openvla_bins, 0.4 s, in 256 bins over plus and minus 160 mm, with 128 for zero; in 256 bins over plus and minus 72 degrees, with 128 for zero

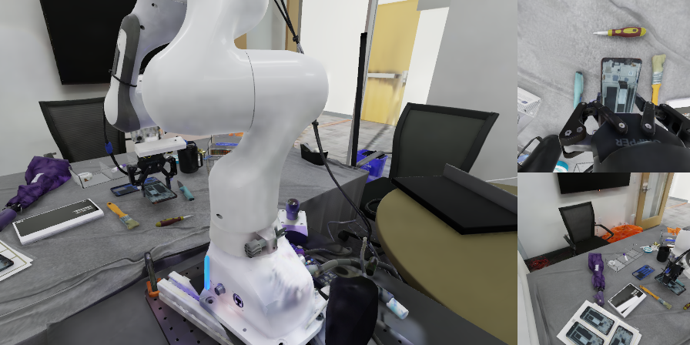R -327 60 853, 2 94 35, -78 23 -58, 76. Camera 433, 0 -92 -38

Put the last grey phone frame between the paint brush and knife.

128 141 134 128 128 128 163
